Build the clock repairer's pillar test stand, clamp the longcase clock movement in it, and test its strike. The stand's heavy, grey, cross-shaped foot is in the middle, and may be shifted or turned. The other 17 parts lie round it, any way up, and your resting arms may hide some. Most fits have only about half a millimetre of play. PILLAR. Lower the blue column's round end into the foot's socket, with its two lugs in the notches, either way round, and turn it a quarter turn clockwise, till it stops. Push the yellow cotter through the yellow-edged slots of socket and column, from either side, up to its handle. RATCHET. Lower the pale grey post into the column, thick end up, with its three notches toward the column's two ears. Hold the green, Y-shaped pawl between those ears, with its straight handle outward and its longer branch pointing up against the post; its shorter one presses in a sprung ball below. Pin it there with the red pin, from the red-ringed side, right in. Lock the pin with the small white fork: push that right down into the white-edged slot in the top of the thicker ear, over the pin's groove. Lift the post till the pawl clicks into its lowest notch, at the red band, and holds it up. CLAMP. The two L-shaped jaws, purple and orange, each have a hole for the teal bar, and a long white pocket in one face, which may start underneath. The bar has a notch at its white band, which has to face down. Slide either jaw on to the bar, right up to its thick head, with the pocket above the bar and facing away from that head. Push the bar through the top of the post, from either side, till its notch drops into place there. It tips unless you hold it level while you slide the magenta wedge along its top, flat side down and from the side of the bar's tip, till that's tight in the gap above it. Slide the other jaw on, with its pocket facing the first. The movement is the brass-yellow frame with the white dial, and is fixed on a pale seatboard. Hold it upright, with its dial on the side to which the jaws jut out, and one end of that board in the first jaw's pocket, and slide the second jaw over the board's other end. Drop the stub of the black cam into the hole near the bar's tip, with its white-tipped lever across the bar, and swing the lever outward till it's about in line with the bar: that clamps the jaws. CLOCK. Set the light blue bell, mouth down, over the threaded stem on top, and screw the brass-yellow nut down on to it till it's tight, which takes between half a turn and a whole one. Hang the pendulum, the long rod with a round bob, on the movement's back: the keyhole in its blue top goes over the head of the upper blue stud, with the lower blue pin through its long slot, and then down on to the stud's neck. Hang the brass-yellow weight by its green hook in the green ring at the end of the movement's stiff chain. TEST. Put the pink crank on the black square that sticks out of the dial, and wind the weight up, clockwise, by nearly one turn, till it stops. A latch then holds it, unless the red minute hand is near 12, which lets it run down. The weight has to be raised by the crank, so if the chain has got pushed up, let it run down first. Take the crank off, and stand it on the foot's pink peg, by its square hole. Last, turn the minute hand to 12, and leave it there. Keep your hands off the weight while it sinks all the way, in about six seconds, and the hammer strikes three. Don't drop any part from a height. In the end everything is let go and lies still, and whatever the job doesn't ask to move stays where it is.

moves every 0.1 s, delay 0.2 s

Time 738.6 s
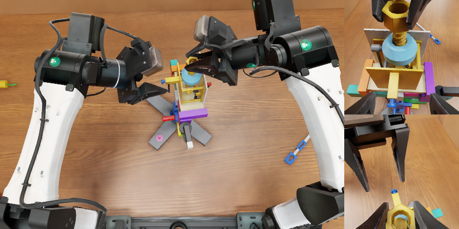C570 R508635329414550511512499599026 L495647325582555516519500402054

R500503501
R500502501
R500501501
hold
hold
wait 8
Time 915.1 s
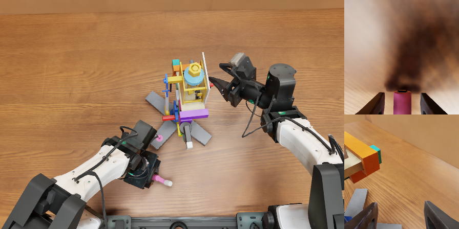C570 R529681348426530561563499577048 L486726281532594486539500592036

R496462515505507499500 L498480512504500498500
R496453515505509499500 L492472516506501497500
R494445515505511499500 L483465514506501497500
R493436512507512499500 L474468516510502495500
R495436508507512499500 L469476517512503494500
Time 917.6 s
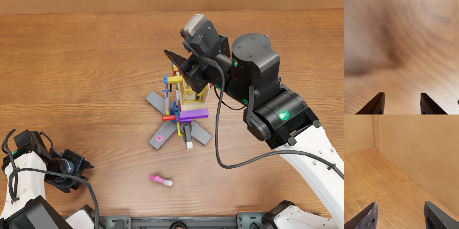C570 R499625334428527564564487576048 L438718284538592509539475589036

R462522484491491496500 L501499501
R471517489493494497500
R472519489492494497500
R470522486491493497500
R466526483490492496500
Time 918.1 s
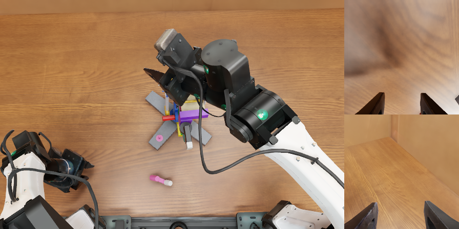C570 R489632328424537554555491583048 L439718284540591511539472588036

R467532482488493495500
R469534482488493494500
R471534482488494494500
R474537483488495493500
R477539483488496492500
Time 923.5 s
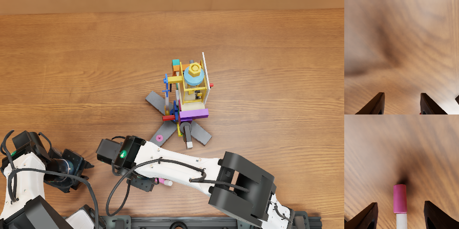C570 R484717281507600497536500593048 L439718284540591511539472588036

R507513496499497498500
R507512497500497498500
R506513497500497498500
R506514497499498498500
R507513497499498498500
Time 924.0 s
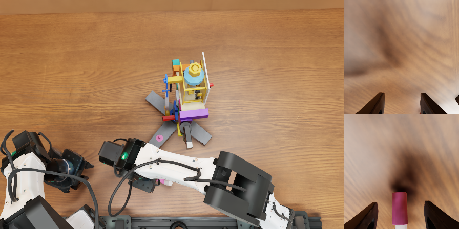C570 R484721281508600497535500594048 L439718284540591511539472588036

R508510497
R507507497
R506506497
R506505497
R506505497
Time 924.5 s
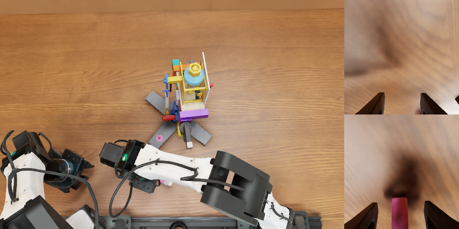C570 R485723281508600497535500594048 L439718284540591511539472588036

R504504498
R501501499
hold
hold
hold
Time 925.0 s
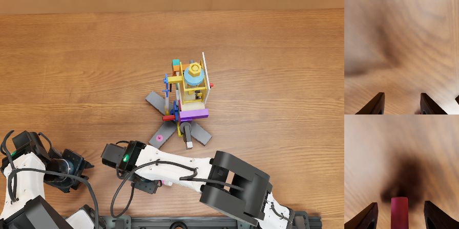C570 R486724281509599497533500594048 L439718284540591511539472588036

R500500499500500500460
R500500500500500500460
R500500500500500500476
R500500500500500500486
R500500500500500500486
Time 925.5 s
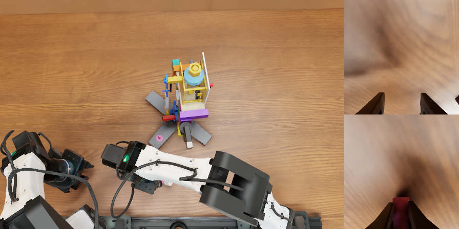C570 R486724280510599497533500594015 L439718284540591511539472588036

R500500500500500500486
R500494500
R500487501
R499481501
R497476502
R492477504502500504490
R489479505502500505490
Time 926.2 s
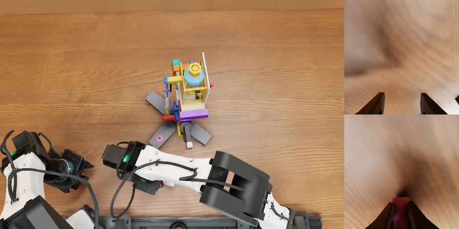C570 R488724280513599495533500594015 L439718284540591511539472588036

R490480505502500505490
R490481505502500505490
R491482504502500505490
R491482504502500505490
R492484504502501505490
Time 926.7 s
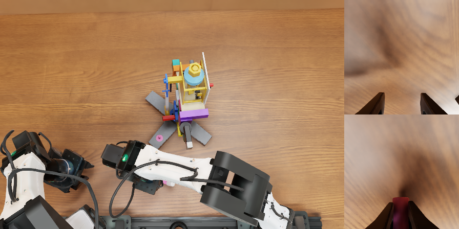C570 R488723280513599495533500595015 L439718284540591511539472588036

R494488503502501504490
R498494502
hold
hold
hold
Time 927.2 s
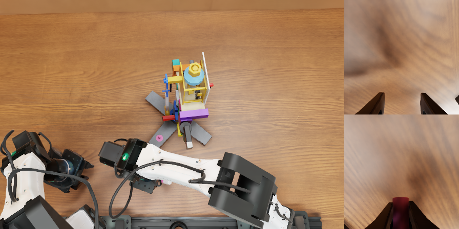C570 R485718281508600497533500595016 L439718284540591511539472588036

R494496509501500506490
R487492517502499512490
R480485524504497518490
R481482530505496520490
R492491519502496513490
R494492517503494511490
R491491519505493514490
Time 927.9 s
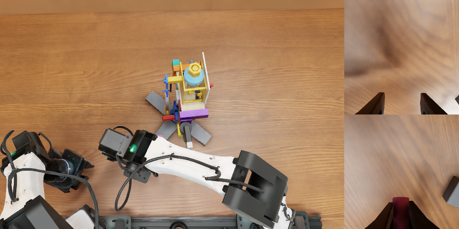C570 R477711289487599505531499595016 L439718284540591511539472588036

R488483526508493517490
R490476528510493517490
R491473527511492516490
R492473526512492515490
R493471526513493515490
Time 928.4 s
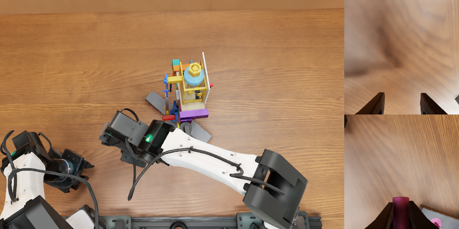C570 R469701301462591517527493596016 L439718284540591511539472588036

R494468526514493515490
R496464525515494514490
R497460524515494513490
R500458523516495513490
R501456523517495513490
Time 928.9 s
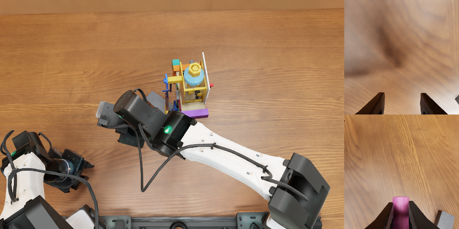C570 R464682313439572533525477594016 L439718284540591511539472588036

R505456522518496512490
R508458520518496510490
R514462519518497508490
R518465519519497508490
R523466520520498507490
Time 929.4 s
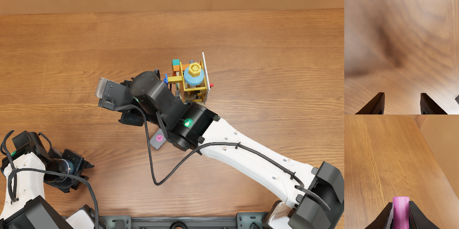C570 R463657324425545548530459586016 L439718284540591511539472588036

R526467520521498505490
R529469518522499504490
R530469516522500503490
R531472513522501502490
R531473511523501501490
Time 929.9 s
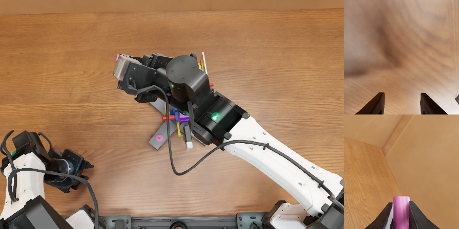C570 R473635333421516559539439569016 L439718284540591511539472588036

R532477510523502500490
R532480510522503498490
R533487510520505496490
R534492510519506495490
R526501509514504495490
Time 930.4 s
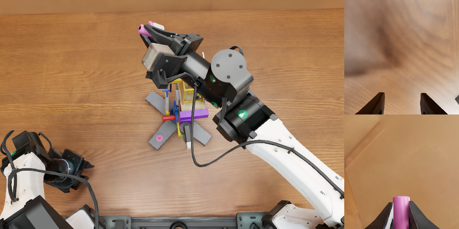C570 R488617338424489564548423543016 L439718284540591511539472588036

R528510509513504493490
R532516510513505492490
R532518510511505491490
R531524509510505490490
R531530508510505488490
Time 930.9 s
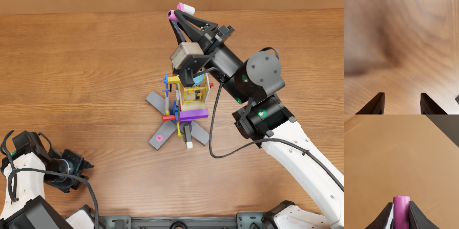C570 R502612341430477567548415521016 L439718284540591511539472588036

R533537510510505487490
R532541509508504486490
R530544507507504486490
R529545504506503486490
R519536502504501489490
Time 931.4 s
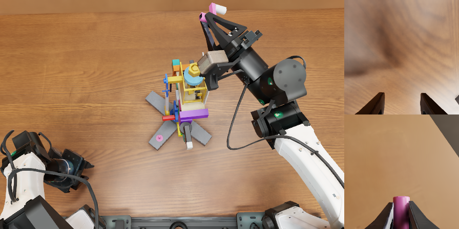C570 R517619345434475570539408503016 L439718284540591511539472588036

R517538501502500489490
R518542500502500489490
R522550500501501488490
R515541500500500490490
R510543496498498491490
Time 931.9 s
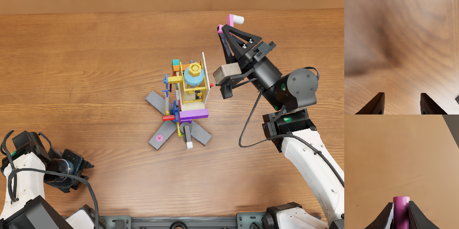C570 R527631346434478572527404495016 L439718284540591511539472588036

R507547493498496491490
R509557491497496490490
R505545494497497492490
R501547491496495492490
R499550486496494492490
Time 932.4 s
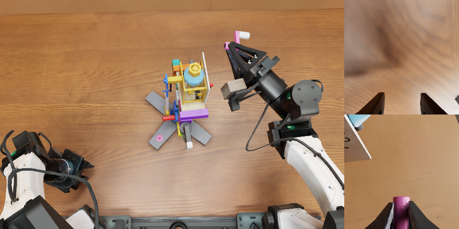C570 R532643344431484571517402494016 L439718284540591511539472588036

R500558483495493491490
R499550486495494493490
R498544485496493494490
R498541485497493494490
R498541485496494494490
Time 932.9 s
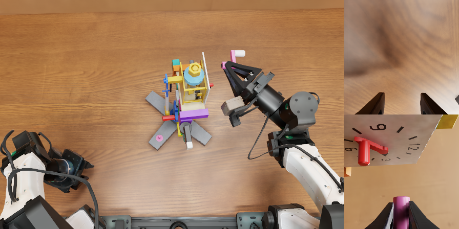C570 R532655338426490567509400496016 L439718284540591511539472588036

R498538486496494495490
R499533488496495496490
R500530491496496497490
R498525493495497498490
R496523495495498498490
